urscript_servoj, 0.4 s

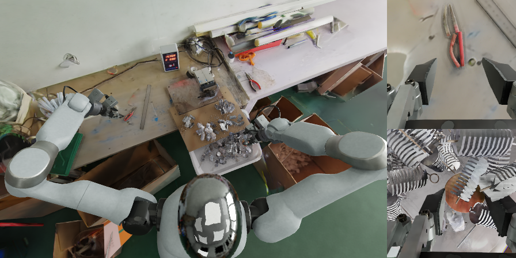R joints 80 49 -147 114 111 -25 -12, 387 -263 16, 9 22 -97, 61 -79 -12, 45. L joints 93 31 -33 -84 -78 22 42, 503 470 94, 32 -26 -91, -64 -77 -1, 54. Camera 31 37 1090, 37 1 -93, 4 -100 1
servoj([1.4020, 0.8572, -2.5610, 1.9931, 1.9293, -0.4420, -0.2123]) # right
rq_move(140) # right
servoj([1.6242, 0.5457, -0.5823, -1.4746, -1.3605, 0.3785, 0.7330]) # left
rq_move(115) # left

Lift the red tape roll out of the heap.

servoj([1.6729, 0.8260, -2.6618, 2.0319, 1.6925, -0.4171, -0.4501]) # right
rq_move(255) # right
rq_move(113) # left
